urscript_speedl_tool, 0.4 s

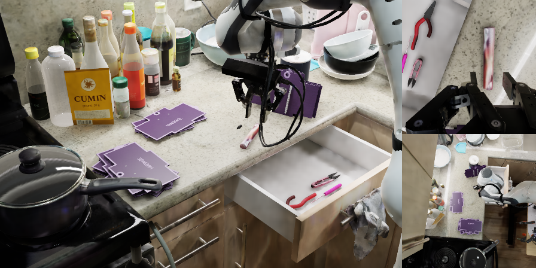R 140 699 1193, -2 100 2, -89 -2 46, 41. Camera 764, 0 54 84, 100 0 0

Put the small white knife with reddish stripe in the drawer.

speedl(in_tool([-0.008, 0.018, 0.002, 0.00, 0.00, -0.03]), a=5)
rq_move(139)
